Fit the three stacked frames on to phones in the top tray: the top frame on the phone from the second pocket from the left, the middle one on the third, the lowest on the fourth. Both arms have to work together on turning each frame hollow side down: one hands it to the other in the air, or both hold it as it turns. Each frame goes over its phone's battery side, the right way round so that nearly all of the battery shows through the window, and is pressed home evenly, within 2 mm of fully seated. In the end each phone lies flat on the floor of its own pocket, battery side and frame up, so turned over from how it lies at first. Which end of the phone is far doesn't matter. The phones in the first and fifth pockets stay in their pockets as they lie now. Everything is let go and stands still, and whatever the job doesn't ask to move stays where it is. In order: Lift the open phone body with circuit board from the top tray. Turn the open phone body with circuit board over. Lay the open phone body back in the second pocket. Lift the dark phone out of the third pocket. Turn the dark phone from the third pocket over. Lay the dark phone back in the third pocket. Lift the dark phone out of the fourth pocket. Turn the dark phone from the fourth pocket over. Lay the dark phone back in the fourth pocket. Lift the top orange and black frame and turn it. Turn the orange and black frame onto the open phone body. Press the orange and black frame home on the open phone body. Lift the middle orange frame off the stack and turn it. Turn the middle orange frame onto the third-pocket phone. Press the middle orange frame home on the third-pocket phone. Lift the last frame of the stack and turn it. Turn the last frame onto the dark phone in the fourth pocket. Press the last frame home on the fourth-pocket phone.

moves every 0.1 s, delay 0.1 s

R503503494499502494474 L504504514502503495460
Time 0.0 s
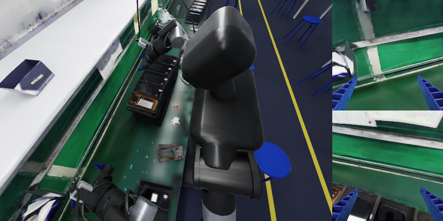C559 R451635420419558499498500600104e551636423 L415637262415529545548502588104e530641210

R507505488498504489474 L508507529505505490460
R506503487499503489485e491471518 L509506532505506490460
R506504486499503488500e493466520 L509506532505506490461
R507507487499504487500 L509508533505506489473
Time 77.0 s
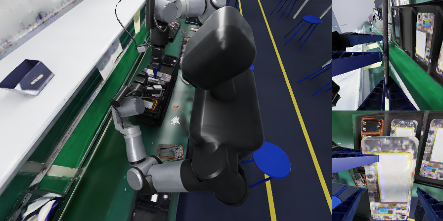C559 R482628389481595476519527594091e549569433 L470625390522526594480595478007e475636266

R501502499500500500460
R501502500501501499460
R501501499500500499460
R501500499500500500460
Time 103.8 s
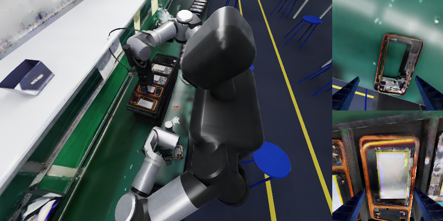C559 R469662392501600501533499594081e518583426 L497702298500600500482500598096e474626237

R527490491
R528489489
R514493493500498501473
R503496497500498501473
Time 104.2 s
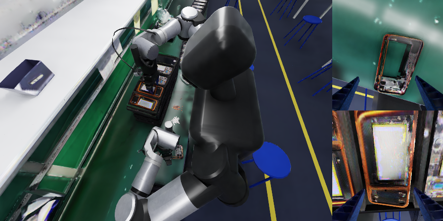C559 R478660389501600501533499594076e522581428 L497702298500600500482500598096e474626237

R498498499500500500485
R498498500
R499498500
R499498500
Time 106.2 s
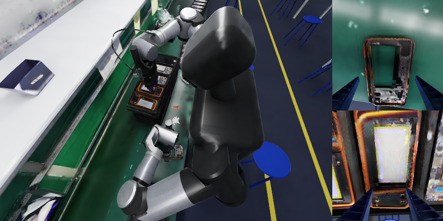C559 R476660389501600501532499595056e521582428 L497712304500600500500500600096e473629245

R489495503 L500508502
R491497503 L500506500
R493498502 L501505500
R494498502500499500500 L501504501
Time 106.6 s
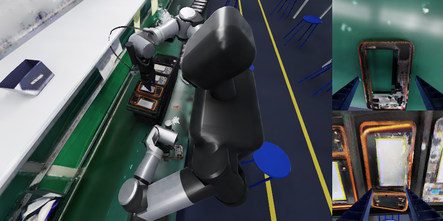C559 R473658391501600501532499595056e520581427 L497715305500600500501500600096e473630246

R494498501 L501504501
R494498501 L501504501
R494498501 L501504500
R495498502 L501503500
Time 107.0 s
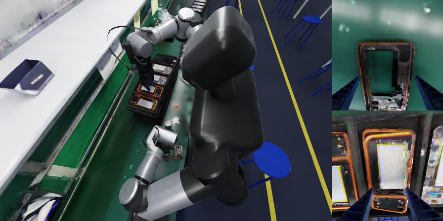C559 R470657391501600501531499595056e519581426 L497717305500600500501500600096e474631246

R497499501 L501502500
hold
hold
hold
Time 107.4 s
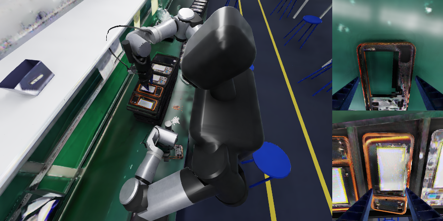C559 R469657392501600501532499595056e519581426 L497717305500600500501500600096e474631246

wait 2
R514503494
R528506490
R528506491
R514504496
R504502499
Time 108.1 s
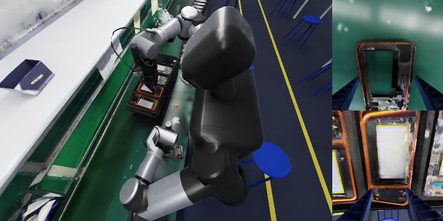C559 R477658389501600501531499595056e522581428 L497717305500600500502500600096e474631246

R501506500
R501511501
R501512501
R502511500
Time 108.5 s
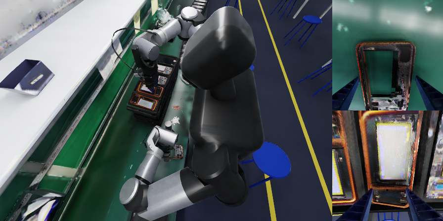C559 R477661388501600501531499595056e522581428 L497717305500600500502500600096e474631246

R502508500
R502507501
R502507501
R502507501
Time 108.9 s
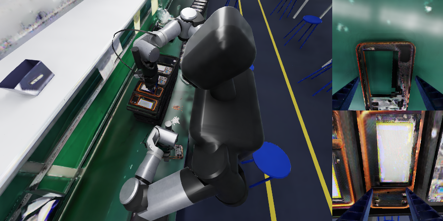C559 R477662388500600501531499595056e522582428 L497717305500600500502500600096e474631246

R502507501
R502507501
R497496502
R492486504
R488486505
R488492504
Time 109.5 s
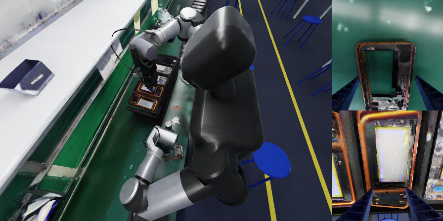C559 R475659389501600501531499595056e521581427 L497717305500600500502500600096e474631246

R491498503
R493498503
R494498502
R494498502
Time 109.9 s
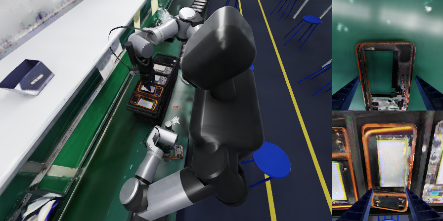C559 R472658391501600501531499595056e519581426 L497717305500600500502500600096e474631246

R494498502
R495498502
R496499501
R498500500
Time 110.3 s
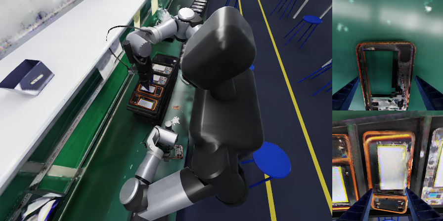C559 R470657391501600501531499595056e518581426 L497717305500600500502500600096e474631246

hold
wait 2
R514503496
R528506491
R527506492
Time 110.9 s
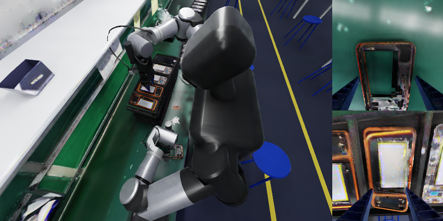C559 R473658390501600501532499595056e519581426 L497717305500600500502500600096e474631246

R513503496
R504501499
R501506500
R501511500
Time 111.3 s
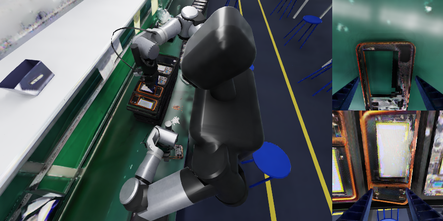C559 R478659388501600501531499595056e522581428 L497717305500600500502500600096e474631246

R501512501
R502511500
R502508500
R502507500
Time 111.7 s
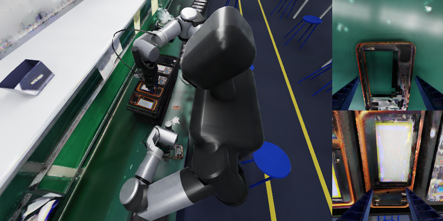C559 R477662388501600501531499595056e522582428 L497717305500600500502500600096e474631246

R502508500
R502509500
R502508500
R502508500
R498494502
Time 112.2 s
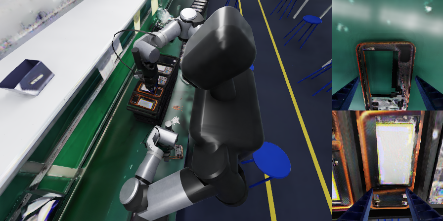C559 R477663388500600501531499595056e522582428 L497717305500600500502500600096e474631246

R494483503
R489484505
R487491504
R491497503
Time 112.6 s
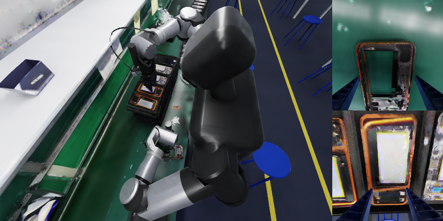C559 R474659390501600501531499595056e521581427 L497717305500600500502500600096e474631246

R492498502
R494498502
R495498502
R495498502
